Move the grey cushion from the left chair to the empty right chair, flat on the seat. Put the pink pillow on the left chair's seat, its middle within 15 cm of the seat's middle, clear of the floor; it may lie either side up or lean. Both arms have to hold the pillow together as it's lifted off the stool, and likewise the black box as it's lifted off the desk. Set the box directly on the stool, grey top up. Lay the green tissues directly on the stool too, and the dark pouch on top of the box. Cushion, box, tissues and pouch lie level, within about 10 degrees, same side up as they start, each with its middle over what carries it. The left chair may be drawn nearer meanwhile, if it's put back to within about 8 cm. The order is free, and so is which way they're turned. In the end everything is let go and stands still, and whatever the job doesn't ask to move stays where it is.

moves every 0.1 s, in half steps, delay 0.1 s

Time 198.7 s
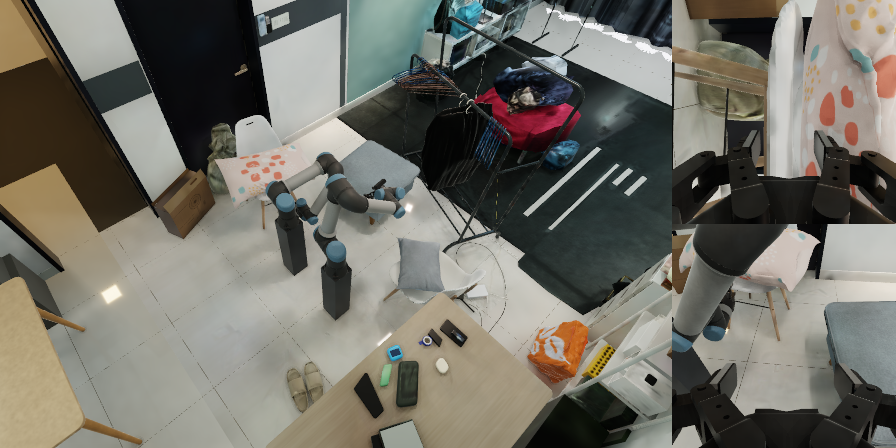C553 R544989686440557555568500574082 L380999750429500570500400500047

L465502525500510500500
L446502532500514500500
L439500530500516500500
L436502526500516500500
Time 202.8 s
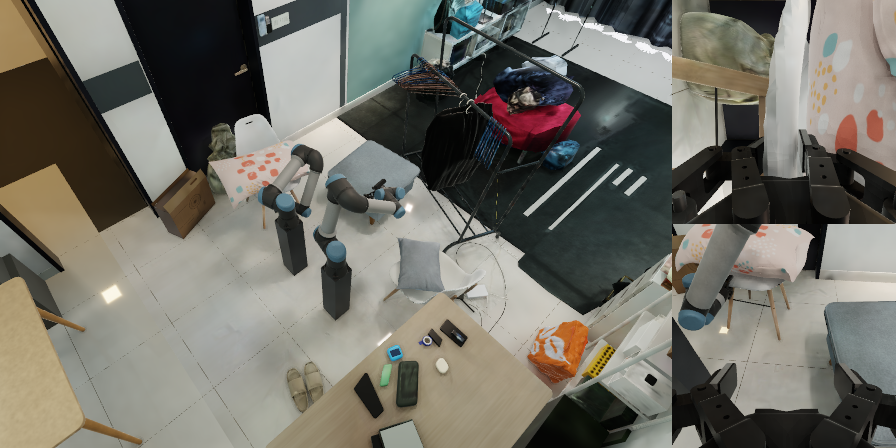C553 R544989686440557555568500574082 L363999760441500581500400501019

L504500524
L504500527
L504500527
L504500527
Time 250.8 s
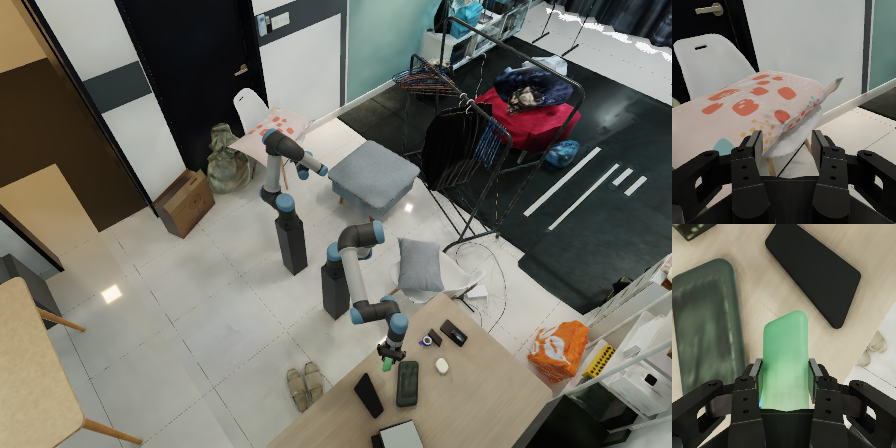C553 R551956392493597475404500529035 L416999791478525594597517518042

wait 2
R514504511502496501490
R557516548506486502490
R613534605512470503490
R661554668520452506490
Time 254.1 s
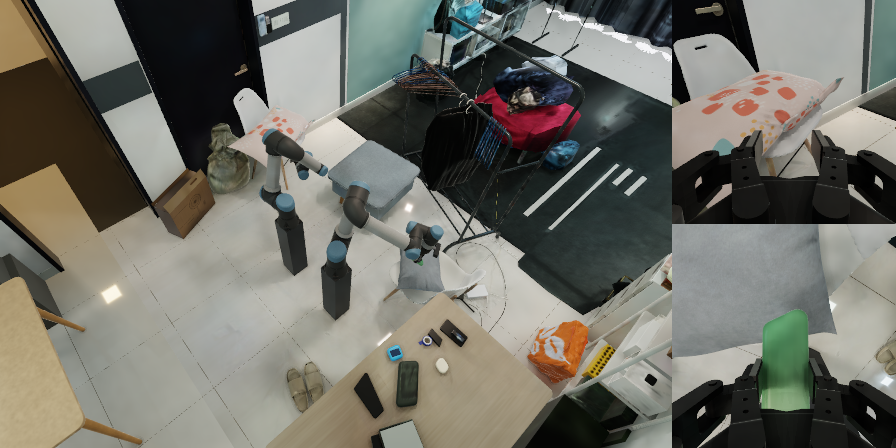C553 R614997561479598500469494405035 L416999791478525594597517518042

R650572745501442479490
R592552672501462487490
R576562702501460487490
R562576753504454483490
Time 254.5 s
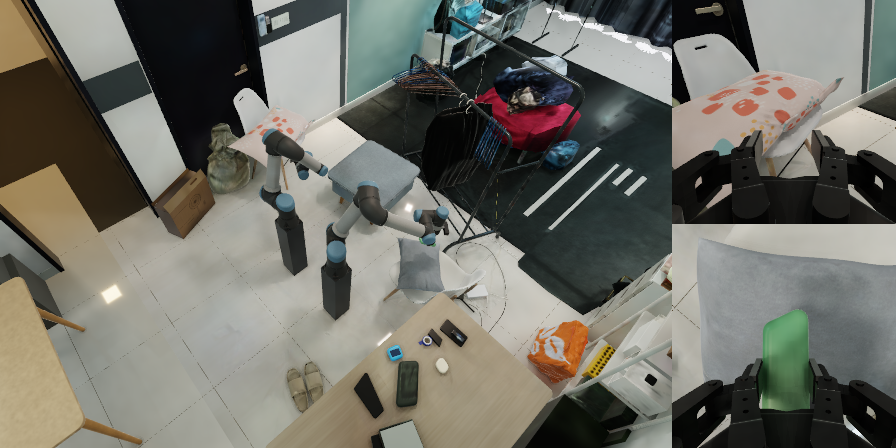C553 R637999596491599496498496400035 L416999791478525594597517518042

R554570728504458486490
R520578745507458485490
R489594787508452484490
R486584757507456485490
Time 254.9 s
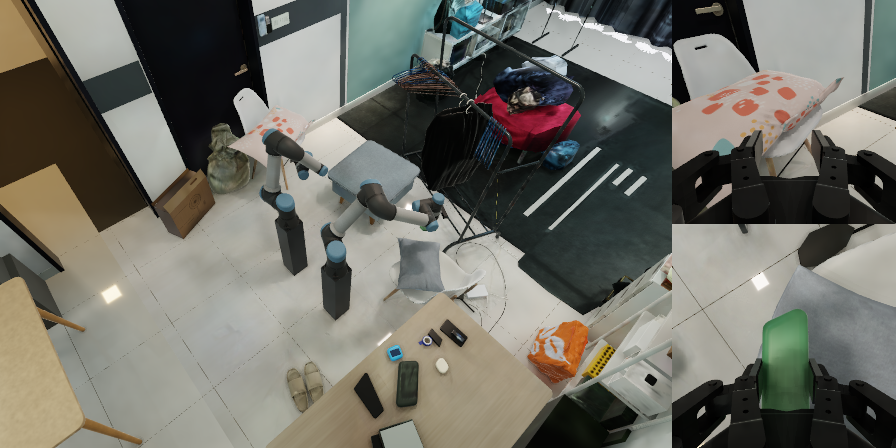C553 R644999639501600498524498403035 L416999791478525594597517518042

R453588754506458487490
R414600774509454486490
R420590745507460488490
R395588722508462491490
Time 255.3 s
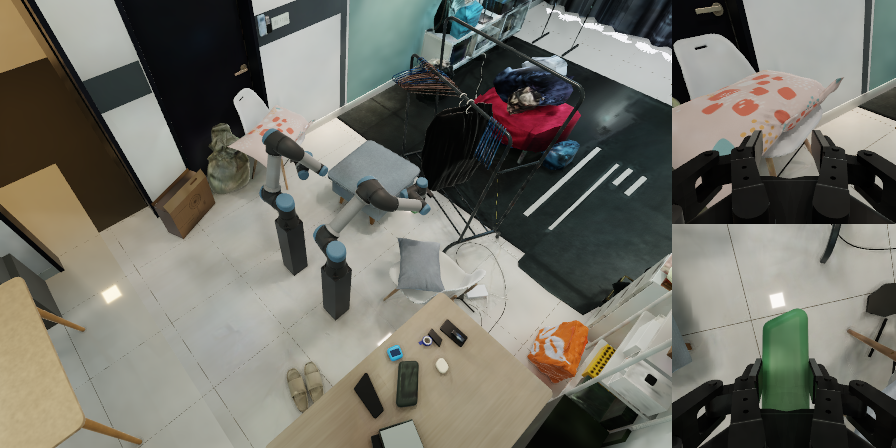C553 R632999697511599506555499416035 L416999791478525594597517518042

R365596724509460489490
R376586699508464491490
R372578665509468494490
R361576651509470494490
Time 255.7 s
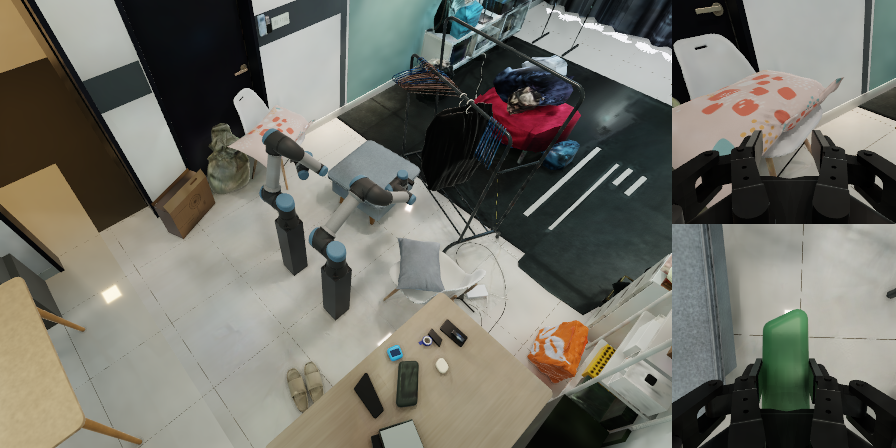C553 R614999726514598512569499427035 L416999791478525594597517518042

R323594682510464492490
R359572626506474494490
R411548574504484498490
R460524529503492499490
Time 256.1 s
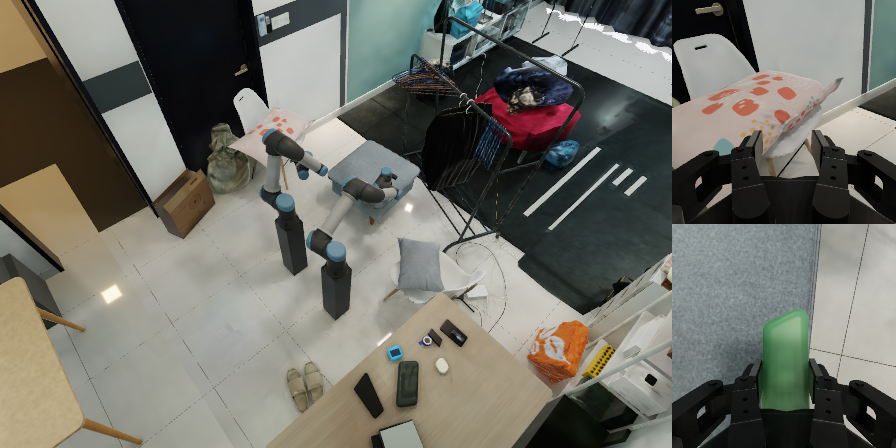C553 R588999752515597520581500441035 L416999791478525594597517518042

R490512508
R500506500
R500506500
R499506497
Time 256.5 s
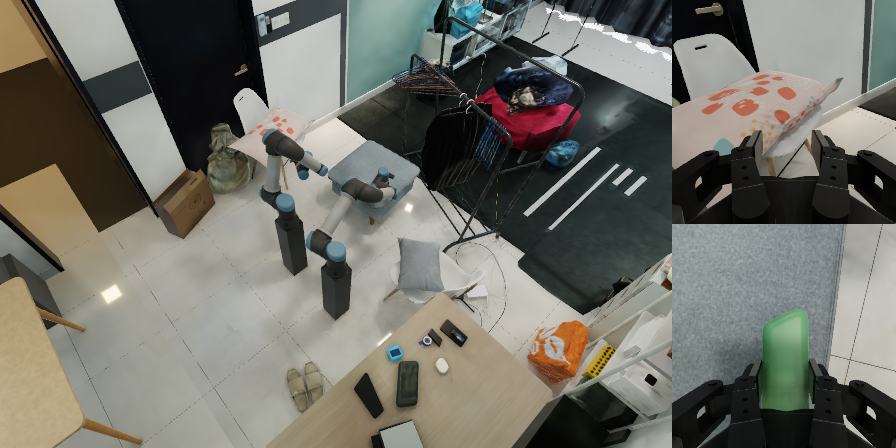C553 R585999755515597521582500443035 L416999791478525594597517518042

R500504500
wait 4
R502510508
R505516518
R508520524
R508518524
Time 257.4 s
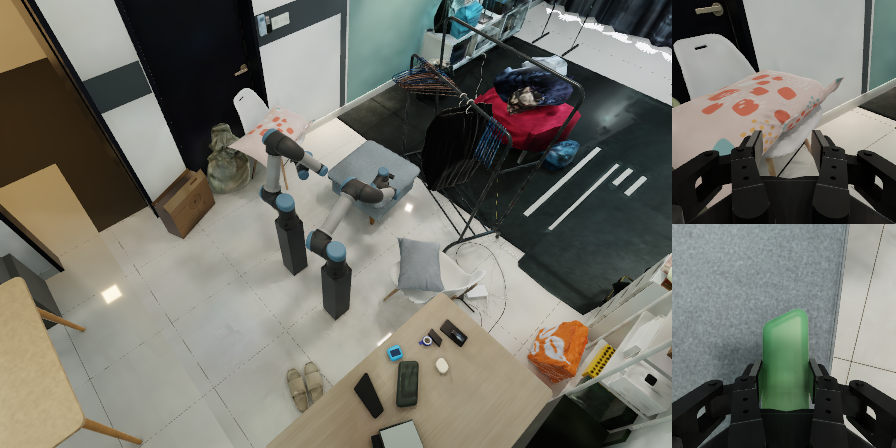C553 R586999757514597521582500443035 L416999791478525594597517518042

R507518523
R503516521
R503514518
R504512517
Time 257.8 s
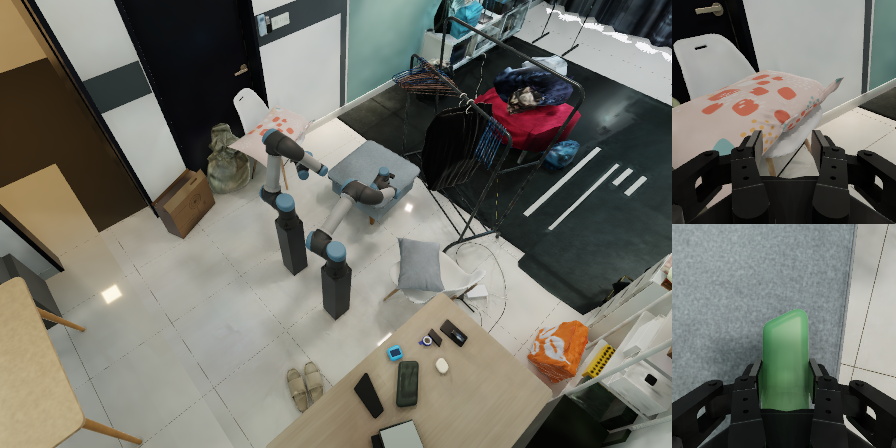C553 R587999760514597521582500443035 L416999791478525594597517518042

R503510514
R502510511
R501510510
R502512508
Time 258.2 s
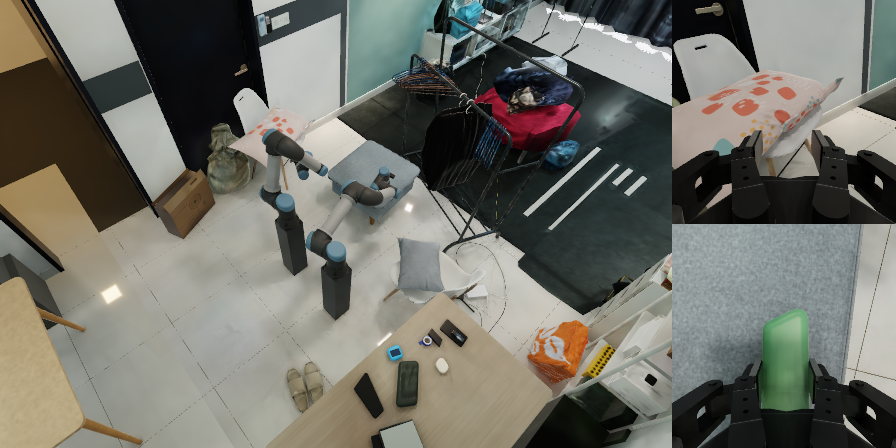C553 R588999763514597521582500443035 L416999791478525594597517518042

R500510507
R500510507
R500508507
R500508507
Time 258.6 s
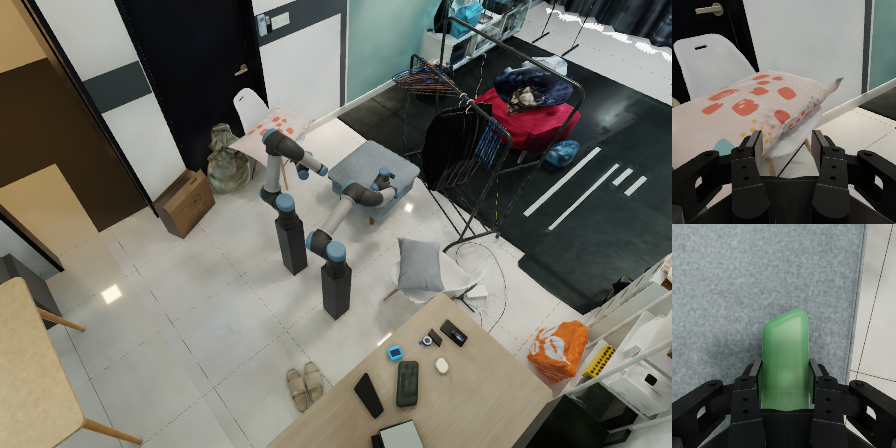C553 R589999764514597521582500443035 L416999791478525594597517518042

R500508504
R500506504
R500506504
R500504504
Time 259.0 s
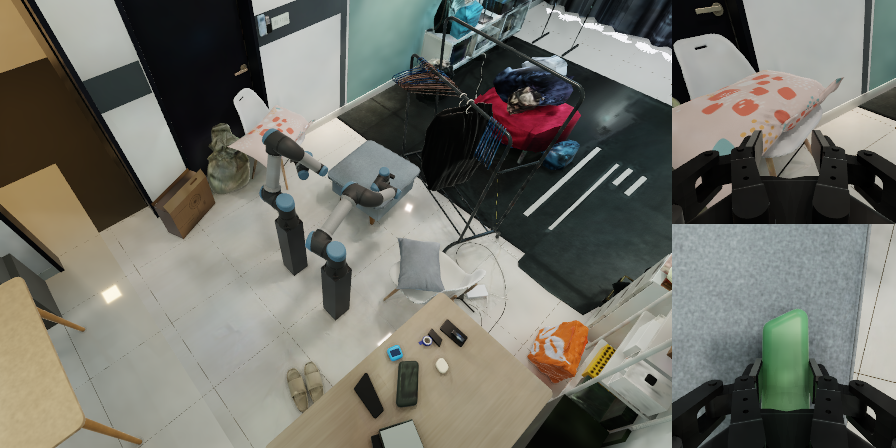C553 R589999765514597521582500443035 L416999791478525594597517518042

R498504503
R498504503
R499504502
R499506502
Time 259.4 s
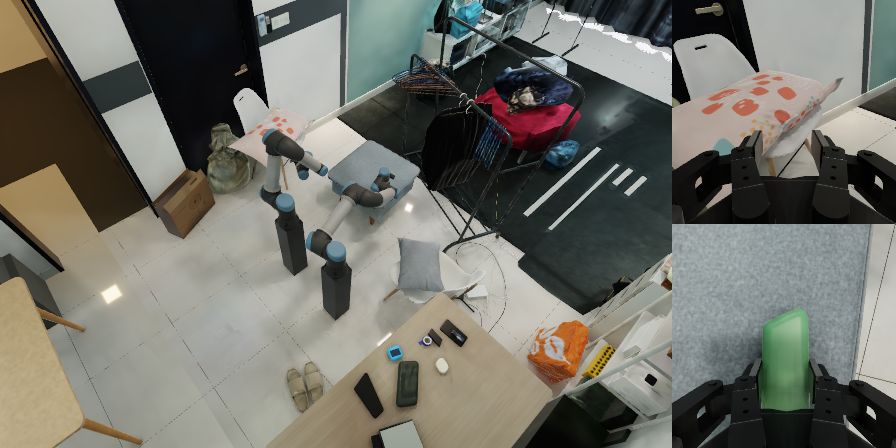C553 R589999765514597521582500443035 L416999791478525594597517518042

R497504501
R499506502
R499504502
R500506500
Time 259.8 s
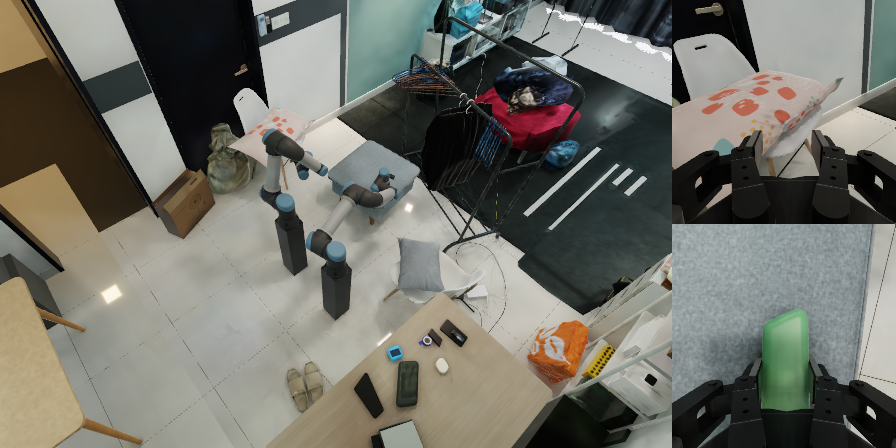C553 R589999765514597521582500443035 L416999791478525594597517518042

R500506500
R500506500
R500504500
hold
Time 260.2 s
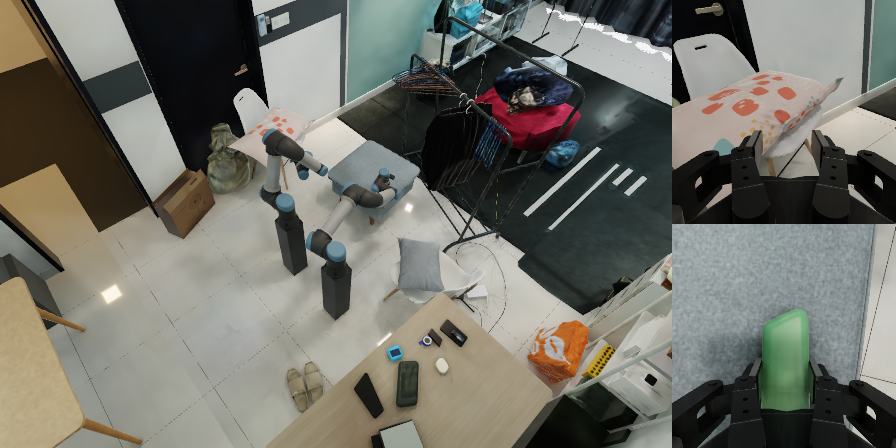C553 R589999765514597521582500443035 L416999791478525594597517518042

hold
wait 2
R500502500500500500518
R499502502500500500518
R499500502500500500518
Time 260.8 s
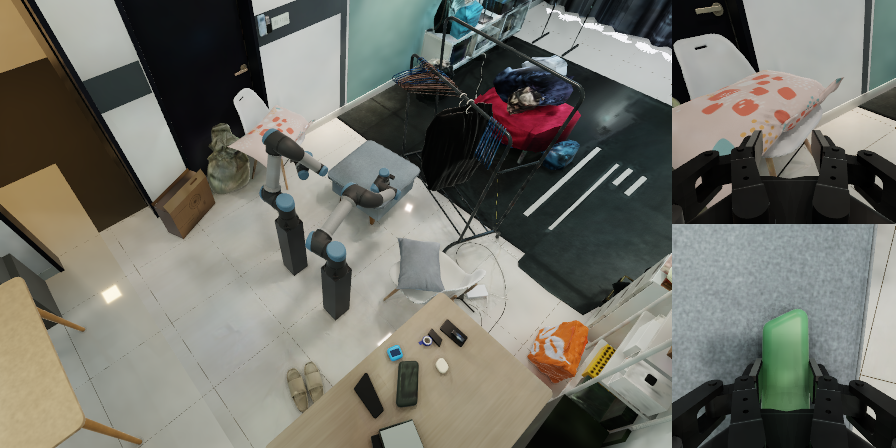C553 R589999765514597521582500443038 L416999791478525594597517518042

R500498500500500500513
hold
hold
R502496501
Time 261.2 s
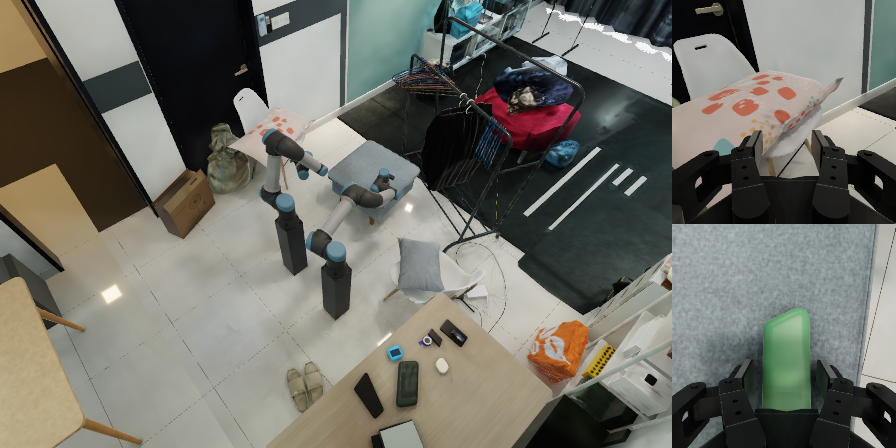C553 R588999765514597521582500443053 L416999791478525594597517518042

hold
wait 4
R502486501500500500521
R500474500500500500521
R500464500500500500521
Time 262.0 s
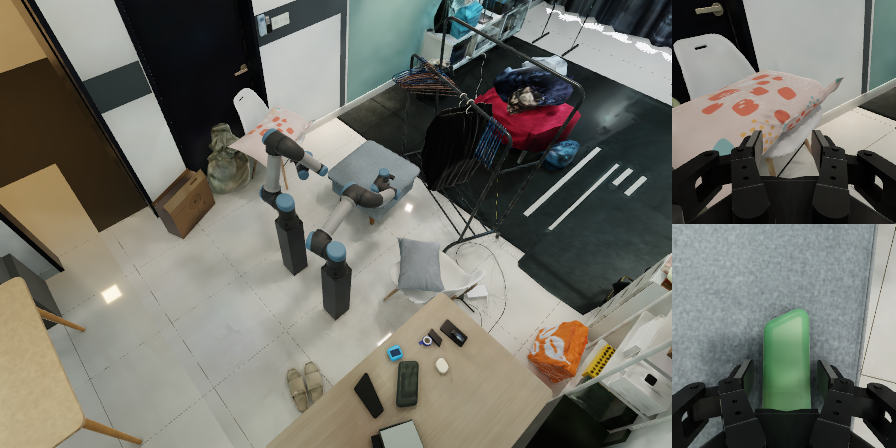C553 R589999765514597521582500443066 L416999791478525594597517518042

R500464500500500500509
R500466500
R500468500
R500470500
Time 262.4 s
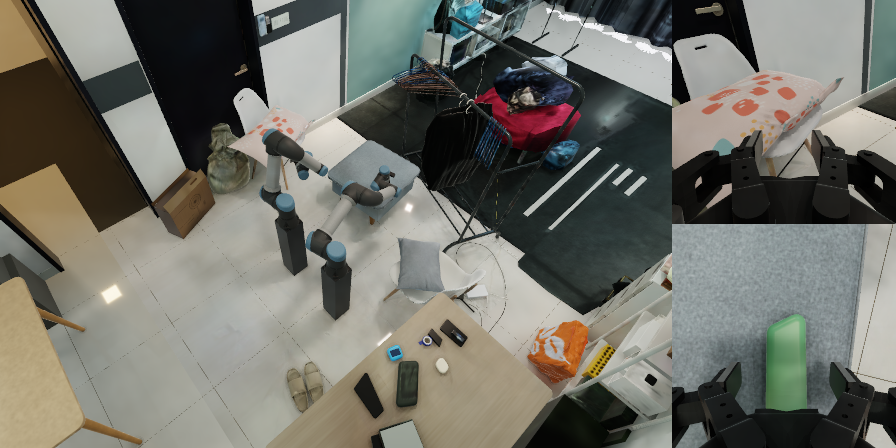C553 R589999765514597521582500443075 L416999791478525594597517518042

R500482500
R498494499
hold
hold
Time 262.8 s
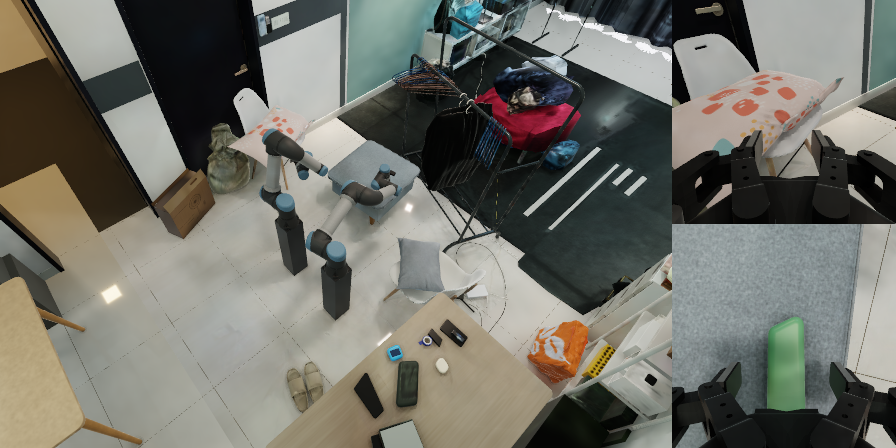C553 R589999765514597521582500443075 L416999791478525594597517518042

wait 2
R514494490500504500500
R551480461496514502500
R603460416493530507500
R656440362489546514500
R693420308485562519500
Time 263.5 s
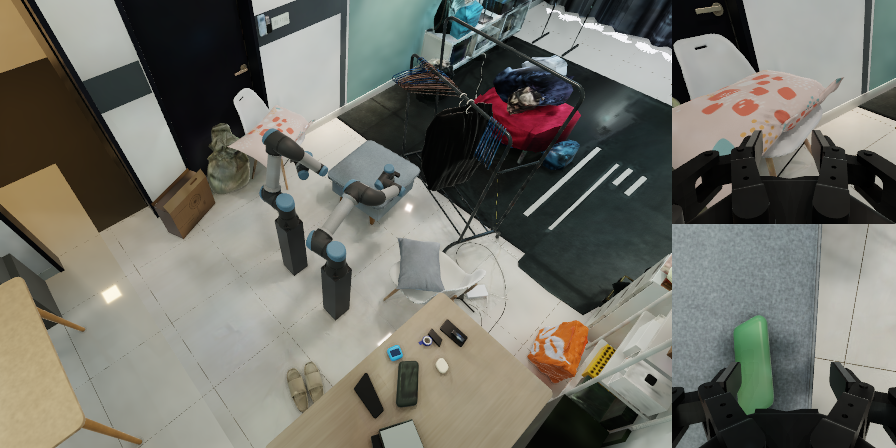C553 R600999756514598517575501434075 L416999791478525594597517518042

R634442360489544514500
R640430324488552516500
R652414267485564519500
R636422290487558518500
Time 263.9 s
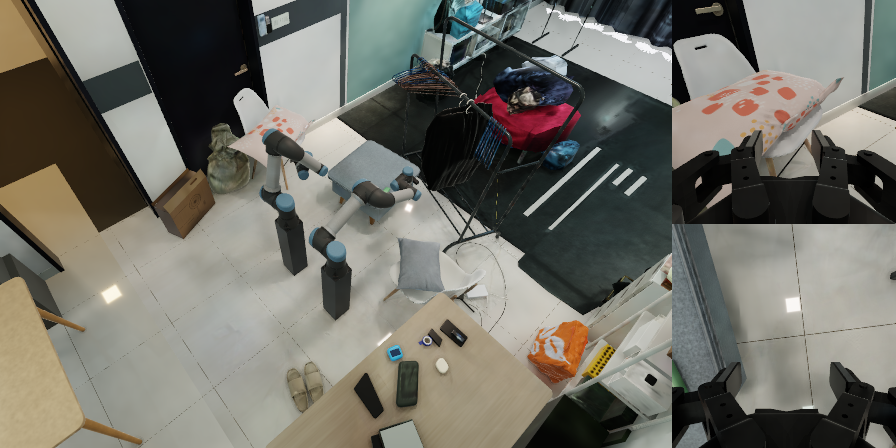C553 R627999725507600505550501413075 L416999791478525594597517518042

R617414264485564519500
R604398209482578524500
R589410239485568519500
R558404229486570522500
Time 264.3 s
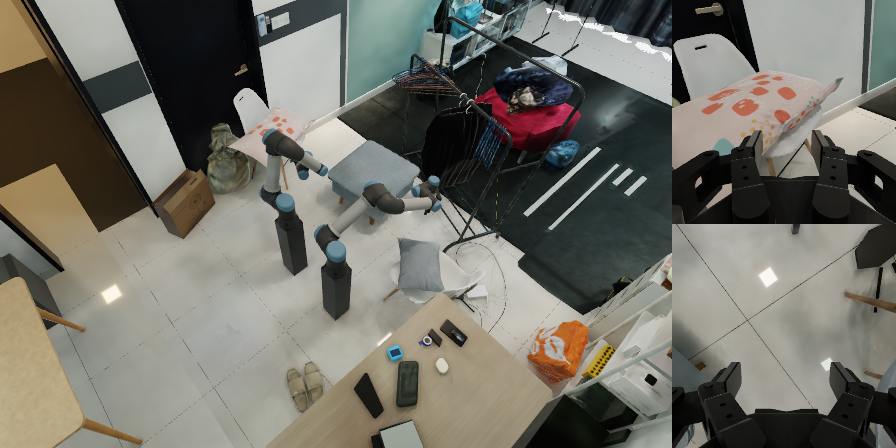C553 R649999677493600495507495400075 L416999791478525594597517518042

R526388190484580525500
R519400223485572524500
R482400233485572524500
R445390217485580528500
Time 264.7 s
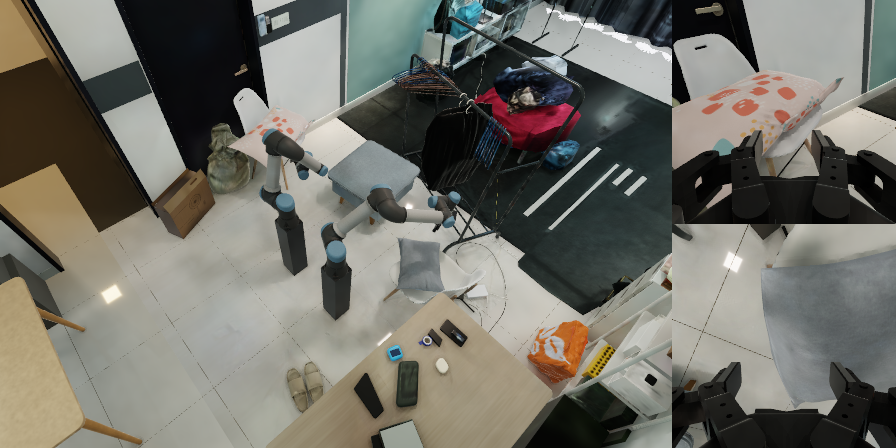C553 R654999628475597492465484408075 L416999791478525594597517518042

R448402249487572525500
R421404277488568526500
R390398281488572530500
R400410306488564526500
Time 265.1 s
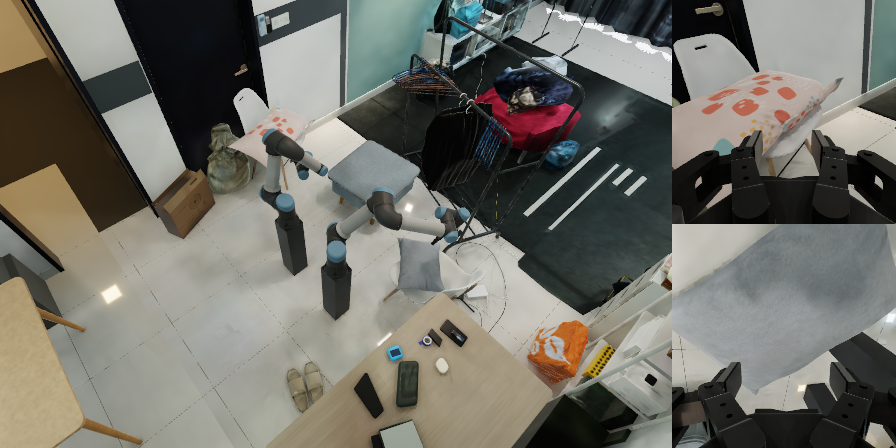C553 R639996579455589502429466438075 L416999791478525594597517518042

R390418340489560524500
R373416353489562529500
R329390325488578537500
R345406371491566532500
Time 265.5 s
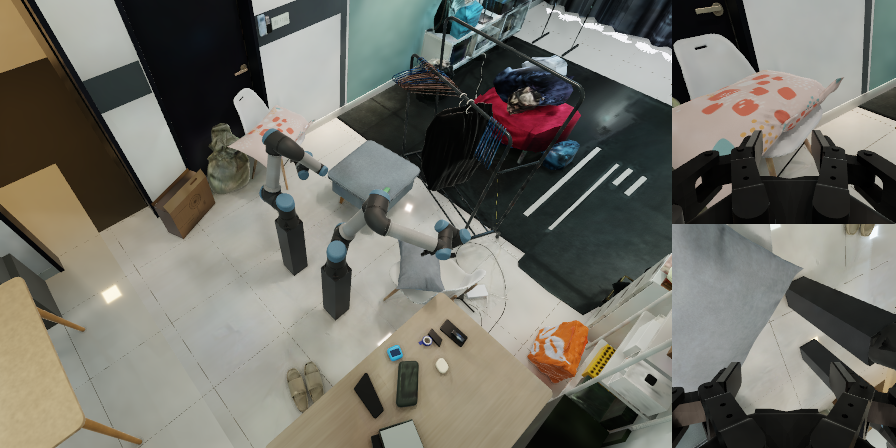C553 R616979550443581516419448472075 L416999791478525594597517518042

R368424409493552526500
R400446441494540520500
R439468466497524512500
R472486485500512504500
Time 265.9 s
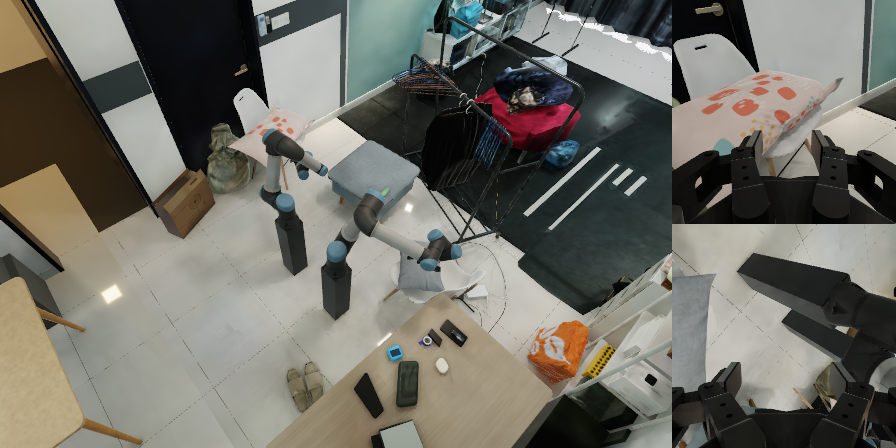C553 R597968538439574529422438495075 L416999791478525594597517518042

R493496496
hold
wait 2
R510502485497504501500
R532506449489516498500
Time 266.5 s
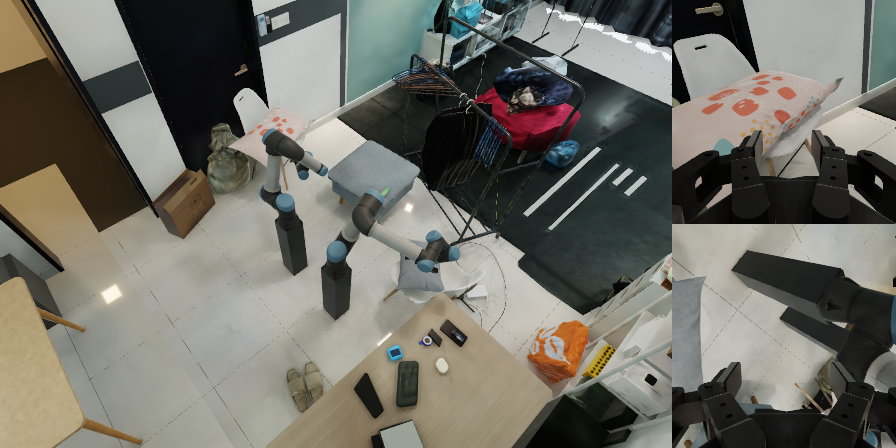C553 R595967536439574530422437498075 L416999791478525594597517518042

R561510392478532493500
R587514330467550489500
R597516273459566486500
R591518222454580487500
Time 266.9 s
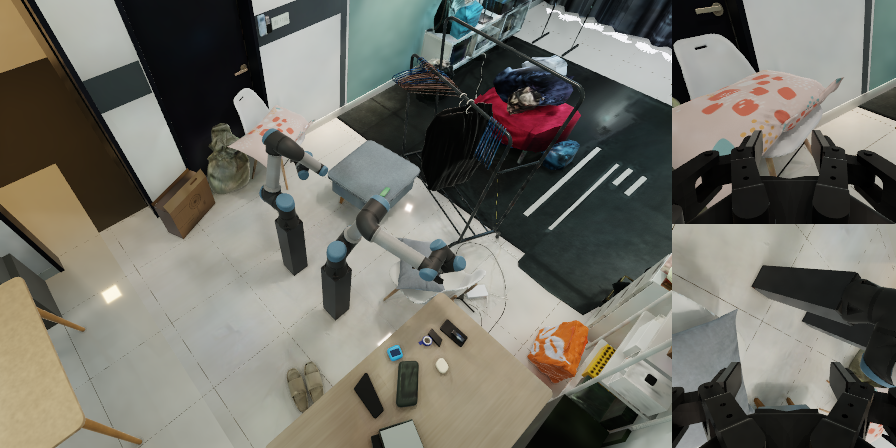C553 R606968516450581531422443524075 L416999791478525594597517518042

R555514305469554492500
R537516284468560491500
R521516243464570489500
R516514269469564490500
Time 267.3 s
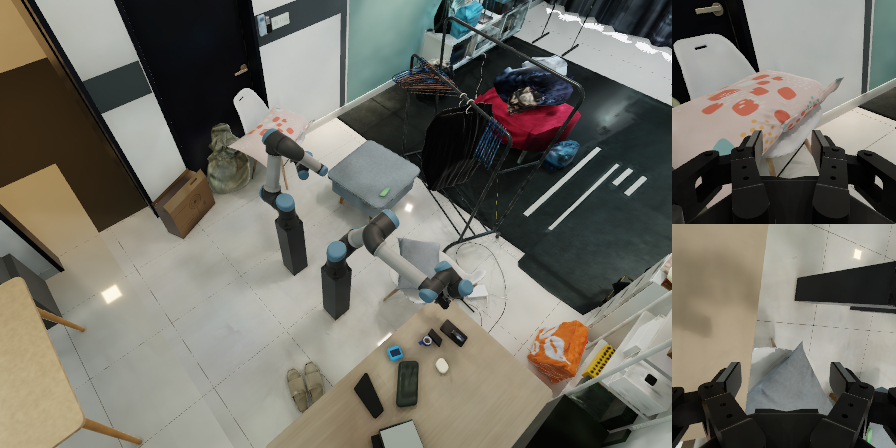C553 R617970475468591528436458564075 L416999791478525594597517518042

R489516268469562492500
R464516247466570490500
R465512274470562491500
R447512296475558491500
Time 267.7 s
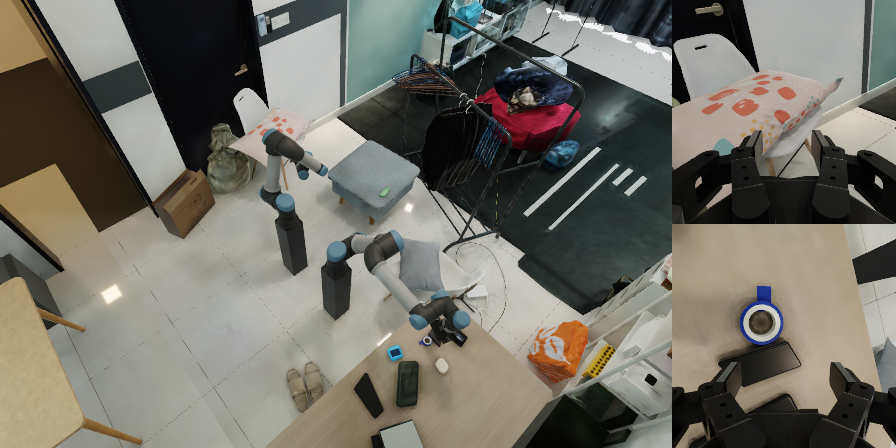C553 R614972428485597517470479593075 L416999791478525594597517518042

R431512300475558491500
R403512254469572490500
R413512317477554492500
R440510386486534496500
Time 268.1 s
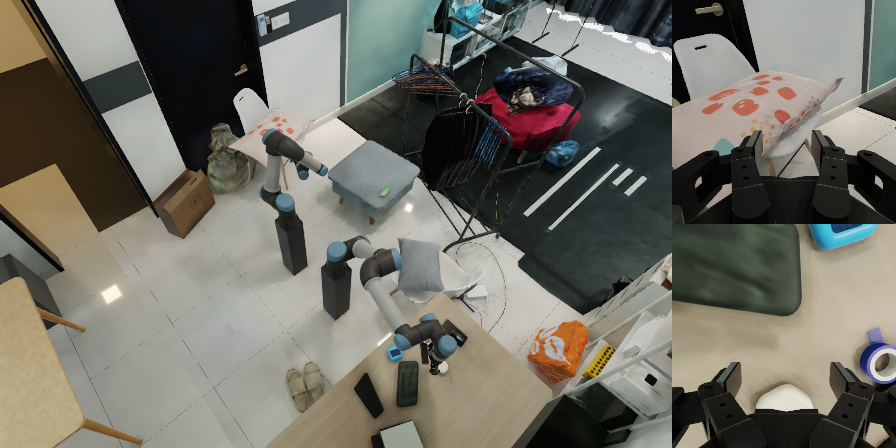C553 R602973392495600504506496600075 L416999791478525594597517518042

R473508450494516498500
R492508486
R500508496
R500508496
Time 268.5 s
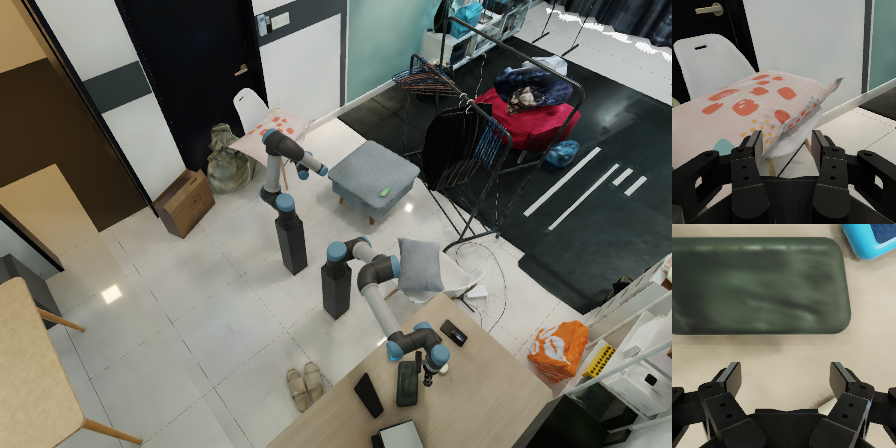C553 R596973382497600500517500599075 L416999791478525594597517518042

R499508497
R499508497
R499506497
R499502497
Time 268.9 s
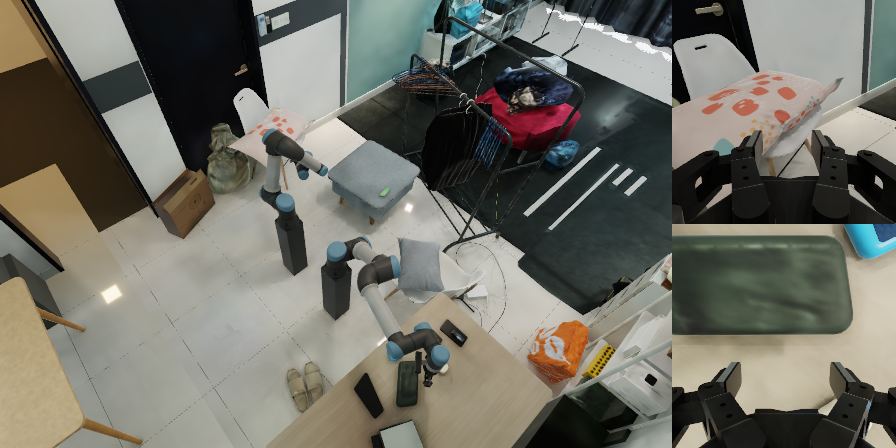C553 R596974381497600501517500599075 L416999791478525594597517518042

hold
hold
R497512501
R496524502
R496532502
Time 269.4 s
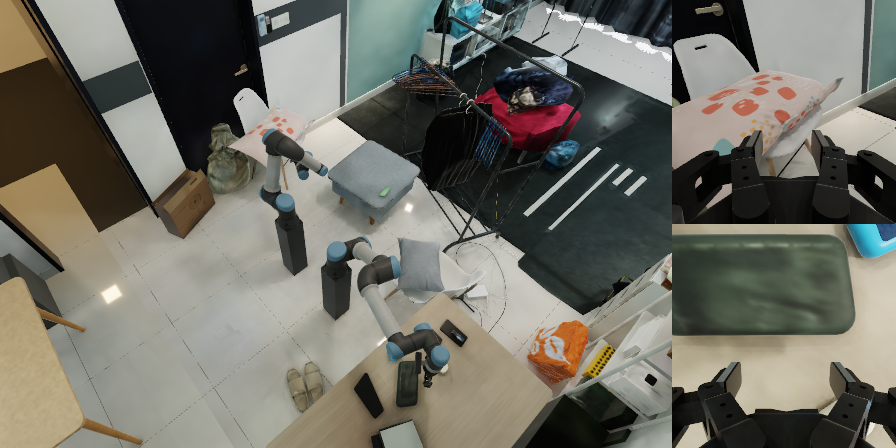C553 R596976381496600501517500599075 L416999791478525594597517518042

R496528502
R497526501
R494524501
R497512501
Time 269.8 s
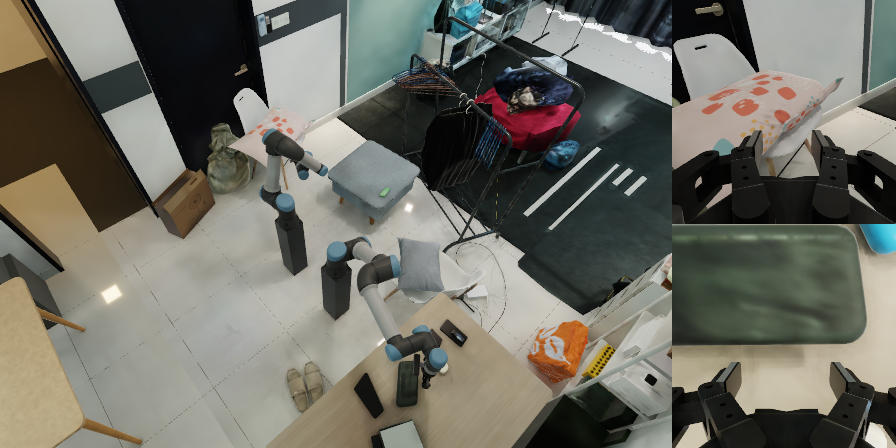C553 R596982382496600501517499599075 L416999791478525594597517518042

R496512500
R497514501
R494524501
R497516501
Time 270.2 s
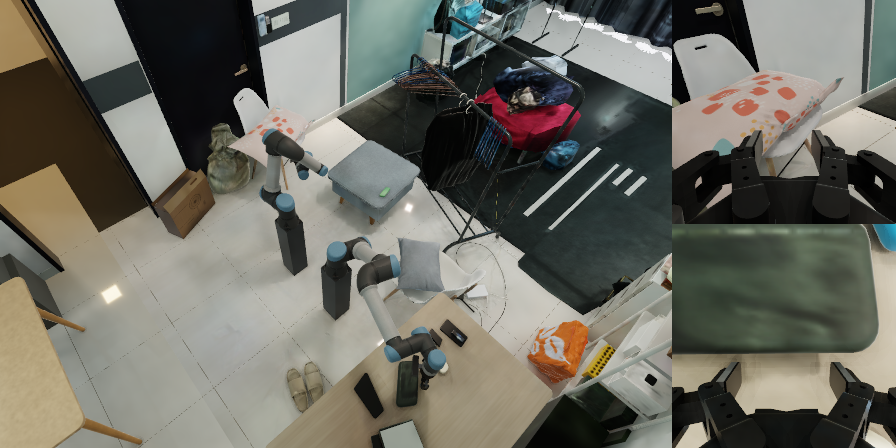C553 R595987382496600501517499599075 L416999791478525594597517518042

R492502502
R486492503
R475492506498490499500
R472492506498482499500
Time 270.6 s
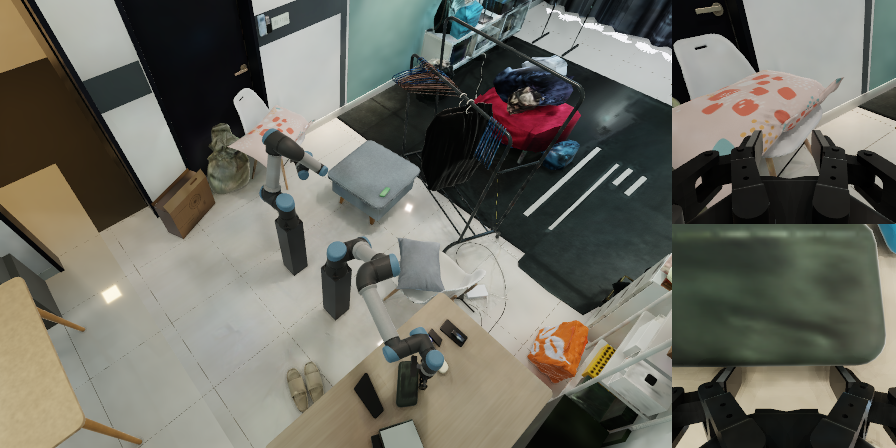C553 R593989382496600501516499599075 L416999791478525594597517518042

R472490506498478499500
R472490506500478500500
R470490507498476499500
R471490505498478499500
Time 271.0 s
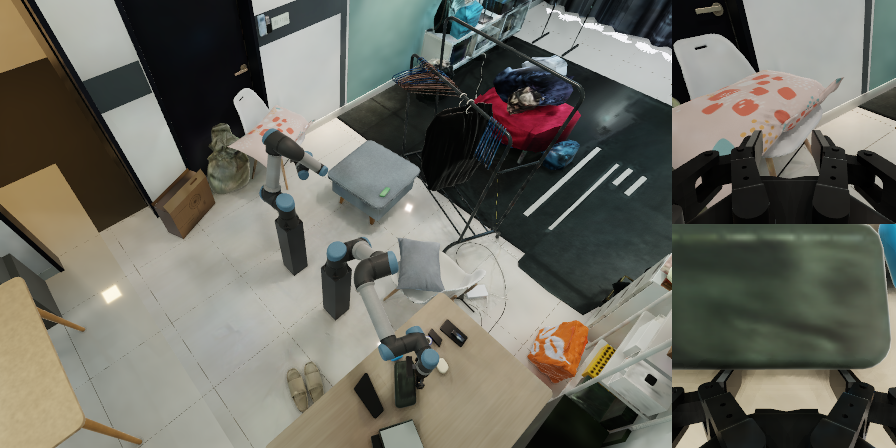C553 R588989383496600501504499600075 L416999791478525594597517518042

R472488503498478499500
R470488502500478500500
R470490502498478499500
R469490500498478499500
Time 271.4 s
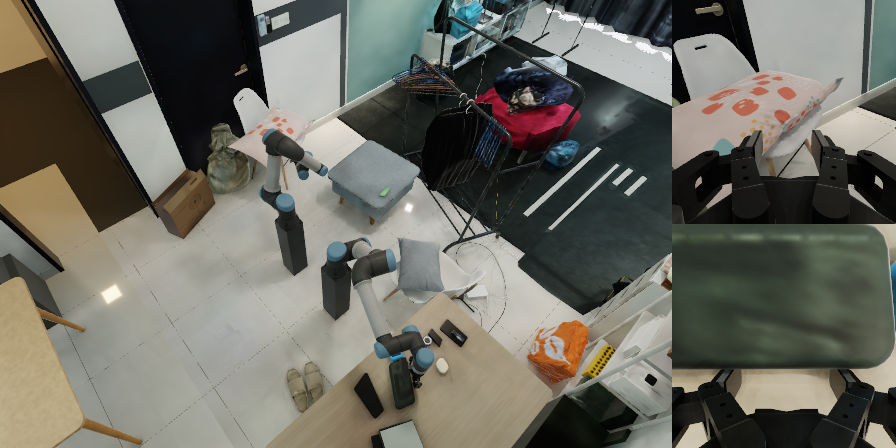C553 R583989384496600501490499599075 L416999791478525594597517518042

R471490498498476499500
R472490499498478499500
R472490499497478501500
R471490498497478501500
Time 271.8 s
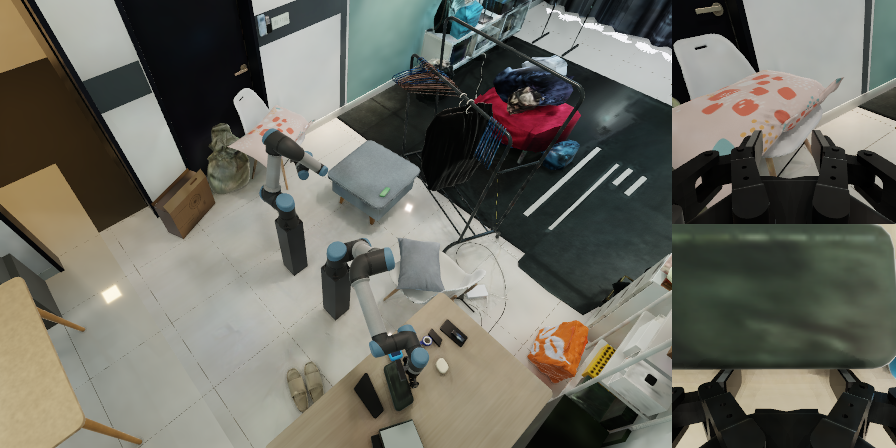C553 R577989384497600500475499597075 L416999791478525594597517518042

R472490496498478499500
R470490495498478499500
R469490492498476499500
R471490493500478500500
